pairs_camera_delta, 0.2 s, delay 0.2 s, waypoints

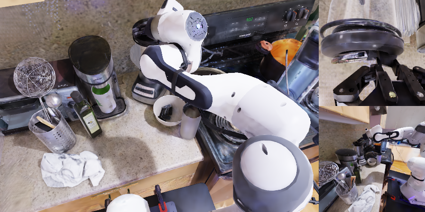R -73 -302 795, -49 -30 82, -83 43 -34, 28. Camera 832, 0 -60 -80

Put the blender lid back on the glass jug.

position x=-1 y=+7 z=+13 rotation rx=+0.1 ry=+1.0 rz=-0.5 grip=-28
